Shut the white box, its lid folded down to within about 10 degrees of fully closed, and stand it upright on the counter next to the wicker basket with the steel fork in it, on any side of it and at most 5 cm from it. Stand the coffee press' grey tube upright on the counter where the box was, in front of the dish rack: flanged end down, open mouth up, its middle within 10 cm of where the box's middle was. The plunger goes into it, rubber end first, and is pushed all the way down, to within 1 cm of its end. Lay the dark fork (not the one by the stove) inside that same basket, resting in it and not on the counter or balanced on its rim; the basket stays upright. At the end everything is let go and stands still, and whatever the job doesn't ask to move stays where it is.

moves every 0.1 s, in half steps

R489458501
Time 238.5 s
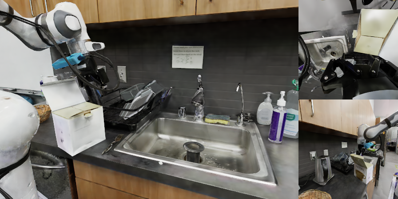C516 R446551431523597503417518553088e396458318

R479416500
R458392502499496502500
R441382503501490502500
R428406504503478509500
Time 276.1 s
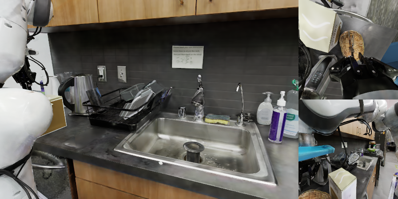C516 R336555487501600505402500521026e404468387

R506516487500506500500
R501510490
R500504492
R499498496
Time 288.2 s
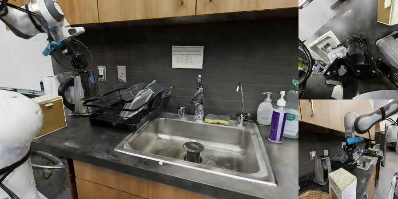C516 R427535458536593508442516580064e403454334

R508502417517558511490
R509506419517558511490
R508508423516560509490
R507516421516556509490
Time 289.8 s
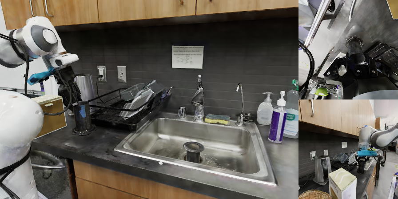C516 R428563428530595505480501598064e394460312

R498560499502506499490
R501550502502506499490
R504546501502506499490
R508532502502506499490
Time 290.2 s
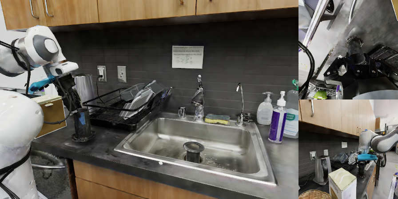C516 R427570427529596505481501598064e394459315

R508520502502506499490
R508512502503506497524
R508506502503506497524
R508506500503506497524
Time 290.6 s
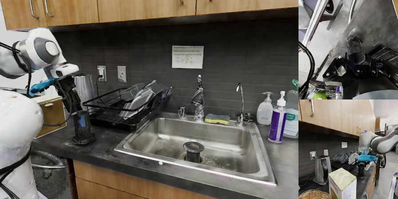C516 R427571428529596505481500598076e394458316

R510506501503506497517
R509506498501504496507
R507504498
R504502499
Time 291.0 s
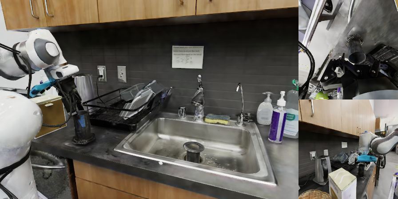C516 R428572428530595505483500599088e394458317

hold
hold
hold
hold
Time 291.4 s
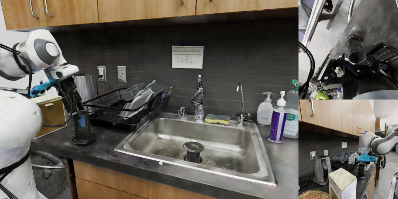C516 R428572428531595505483500599088e393459317

hold
R494482498
R488464499
R478438496
R471416493
R461398491
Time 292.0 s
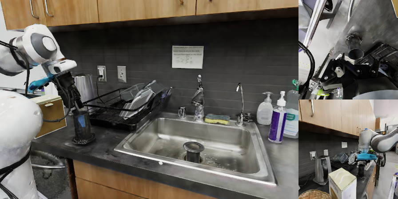C516 R427567428532594506483500599088e392460314

R455388489
R464416487498500506500
R472446488498498508500
R481474488497498510500
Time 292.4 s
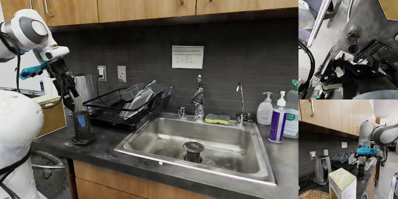C516 R424555428534594507484499599088e391463307

R484488489495498509500
R486492490495498509500
R486492492495496509500
R487490494498496508500
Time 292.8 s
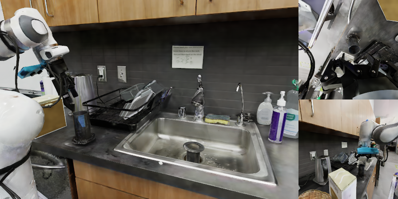C516 R423554427532595505484500599088e391463307

R490492497498496506500
R494494498
hold
hold
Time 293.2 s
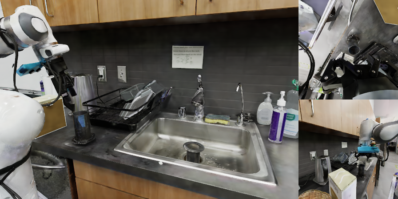C516 R422553427530595505483500599088e392463306

hold
hold
R530502490
R560502482
R587504476
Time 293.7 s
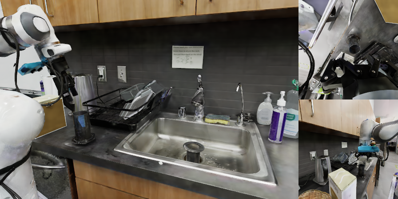C516 R425553426528596505483500598088e392463306

R580506476
R587508476
R590508477502500492500
R604508474502500492500
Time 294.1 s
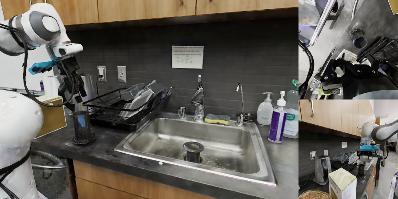C516 R435553422528596504484501599088e392464305

R587508480504500493500
R587510480504498493500
R591510481504498493500
R601510476504498493500
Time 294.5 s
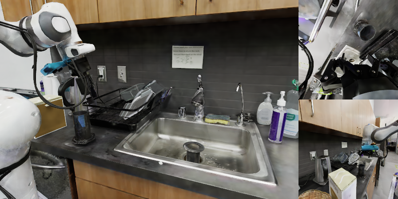C516 R447553419528596504484500599088e391464305

R585510481502498494500
R587514482502498494500
R591516483502498494500
R601520482502498494500
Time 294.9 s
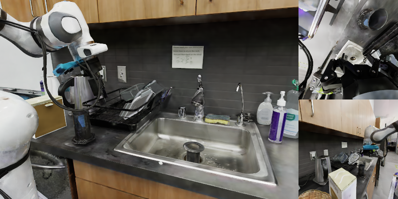C516 R459553416528596505484500599088e390463307

R585520488
R587524488500494494500
R590526491500488494500
R601528490499484496500
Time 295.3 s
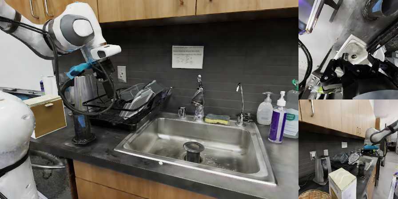C516 R471555413528596506481499598088e392461310

R581526493499488496500
R583528495499484498500
R586526498499480496500
R601526499499476496500
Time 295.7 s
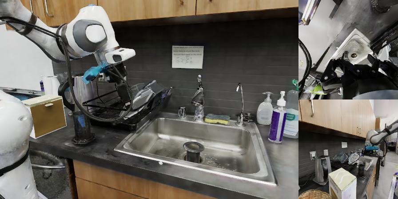C516 R481558411527596509473499596088e396459314

R582522499499482496500
R585524500497480497500
R589528503497478495500
R601530503497474495500
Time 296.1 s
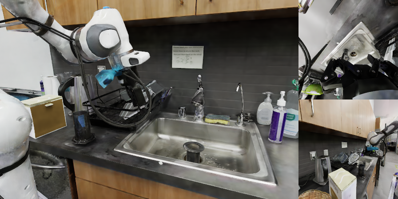C516 R490560410526596511465499594088e401456318

R587528503497480495500
R589530503497480497500
R593532504497478495500
R603534505499476496500
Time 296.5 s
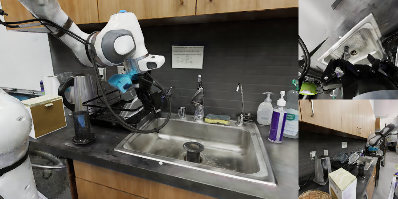C516 R504564408525596514455499589088e409454325

R583530508499480498500
R581536514499478498500
R582540518501476498500
R586542519501474498500
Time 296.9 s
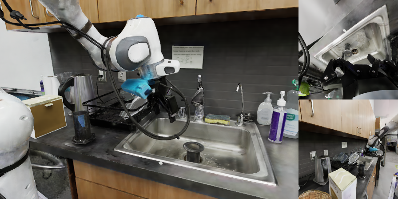C516 R515568407523596517445499584088e418453331

R589556518499480498500
R589566522499486498500
R584574525497492495500
R570564523497494495500
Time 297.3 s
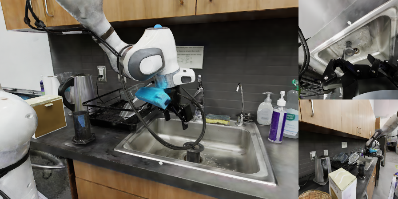C516 R525575408521596519440497580088e427454341

R558562521495496494500
R548554521497498495500
R542550521498498493500
R537544517498498493500
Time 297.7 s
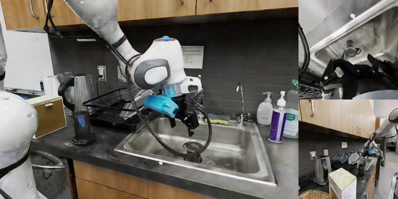C516 R530582410521596518439498579088e433455350

R533540516498498493500
R527534514
R525528514
R523526515
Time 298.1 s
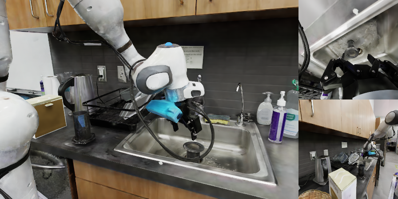C516 R533586410521596518439498579088e436457355

R521526514
R521526514
R517522511
R516518509
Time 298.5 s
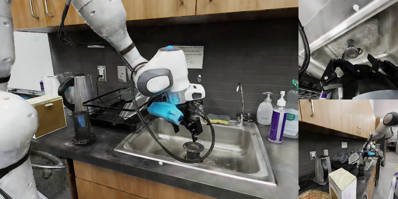C516 R534589412521596518439499579088e437458358

R515512506
R513510504
R512508503
R512508503
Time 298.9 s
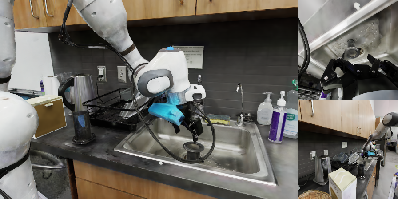C516 R535589412522596518439499579088e438458359

R509508505
R505506504
R504504501
hold
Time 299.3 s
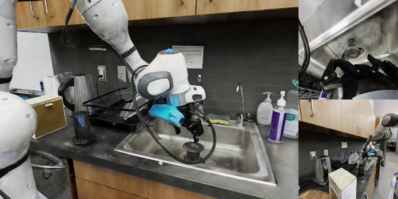C516 R535590412523596518439500579088e439459360

hold
hold
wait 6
R505508504
R515518506502496499500
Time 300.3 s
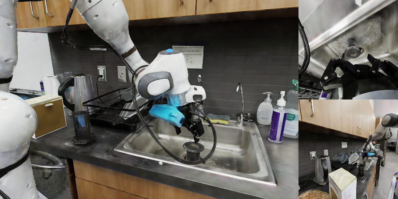C516 R536590412523596518439500579088e439459360

R520526510
R526532510501494498500
R527532508
R523526507
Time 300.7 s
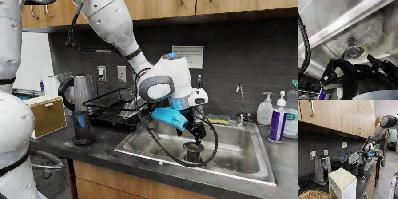C516 R538593413523595520437499577088e442461363

R521522506499498498500
R519520506501498496500
R519518508
R519520506501496496500
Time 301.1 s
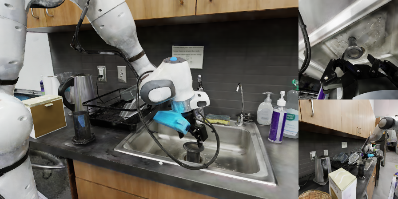C516 R540596414524595521436499577088e444463365

R517518505
R515514505
R512510503
R510506503
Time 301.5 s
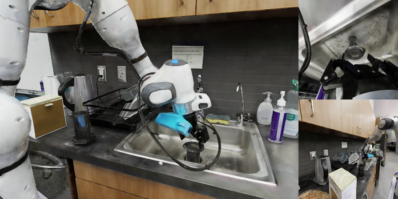C516 R541597414524595521435499576088e445464366

R508504502
R506504502
R506504502
R504504501
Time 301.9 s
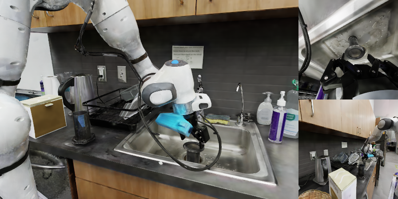C516 R541598415524595521435500576088e446464367

hold
hold
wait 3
R501504498
R502508499
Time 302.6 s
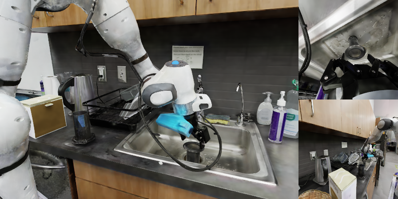C516 R542598415524595521435500576088e446464367

R504514499
R506518500
R506522502
R507524504
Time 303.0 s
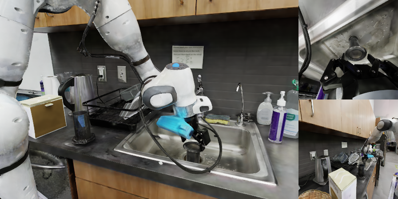C516 R542600415524595521435500576088e448465368

R507524506
R508524507
R507516504
R506510502
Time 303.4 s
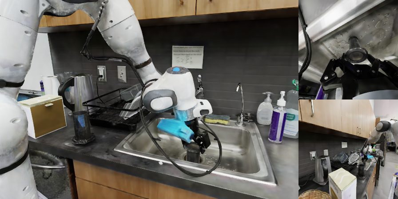C516 R543604415524595521435500576088e450467369

R504504501500500500460
R502500501500500500460
R501498502500500500460
R502500501500500500460
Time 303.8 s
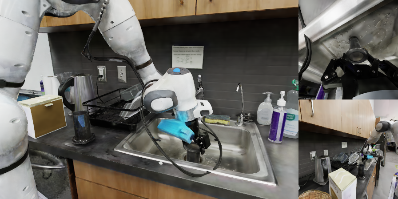C516 R543604415524595521435500576085e450467370

R502500501500500500460
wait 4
R499480496
R496462493
R485430479
R472400469
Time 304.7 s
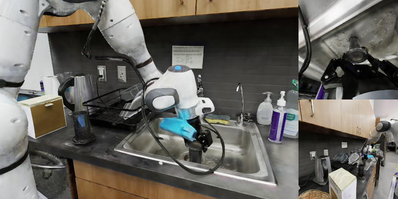C516 R545600415526594521434501575085e449466368

R452374459
R433360451503504505490
R420358445502504507490
R413362443504504507490
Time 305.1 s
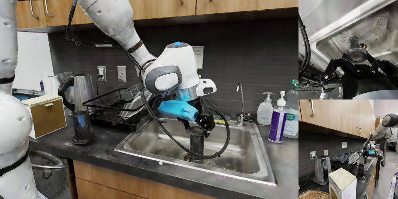C516 R544581409527594520434503575085e438458356

R398366449504504507490
R388370456504504507490
R374374467502504507490
R367376471503504505490
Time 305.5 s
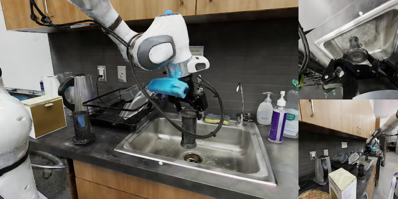C516 R533562405525594521433501575085e425453339

R392414476
R421452479
R448488478
R466508482497506503490
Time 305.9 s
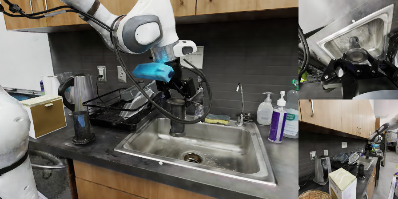C516 R524553403525594523434500575085e414453328

R479512487497504503490
R489504495
R496498499
R502494501
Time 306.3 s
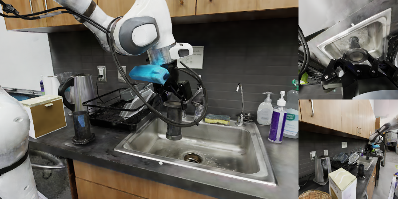C516 R521554402524595521435500576085e413454326

R501496502
R503496503
R503498503
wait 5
R475488507501510498490
R449478512501518496490
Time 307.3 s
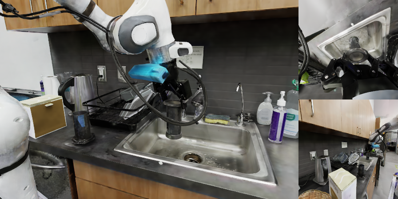C516 R521553403525595521436500577085e411454326

R425470513502524494490
R408468508502528492490
R401466502502530492490
R403468496502530492490
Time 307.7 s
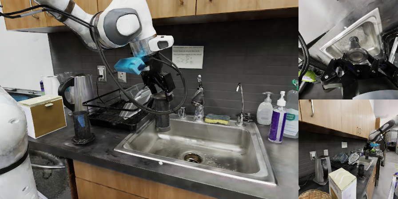C516 R509548407530594517447502585085e402455322

R404470494502530492490
R404470494502532492490
R407472496503530490490
R409472498503532490490
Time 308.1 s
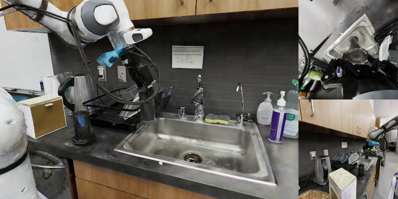C516 R497543409534593513459503591085e392459318

R409474498503532490490
R417478498502530492490
R416480500502532492490
R415480506504534493490
